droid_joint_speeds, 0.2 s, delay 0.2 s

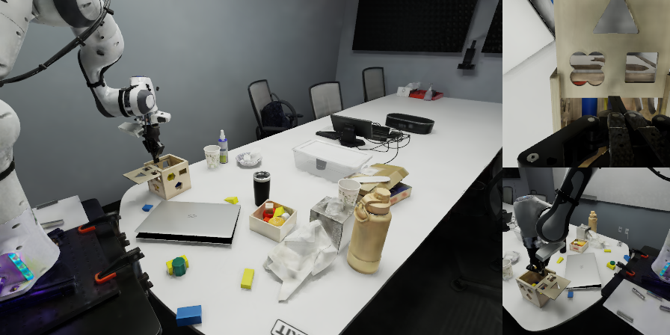R joints 32 38 9 -111 -13 149 38, 459 409 172, 0 0 -100, -20 98 0, 0. Camera 128 -653 639, 56 70 -44, 77 -63 -1

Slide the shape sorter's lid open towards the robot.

[0.03, 0.06, -0.02, -0.05, -0.03, 0.10, 0.05, 0.99]
